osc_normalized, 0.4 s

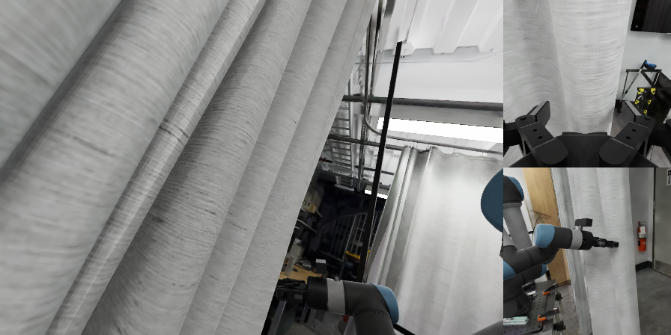R 515 -117 315, 89 29 -35, 32 -95 3, 85. Camera 231 460 473, 66 -72 21, -73 -55 40

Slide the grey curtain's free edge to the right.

[-0.233, -0.075, 0.003, 0.000, 0.000, 0.000, -1.00]
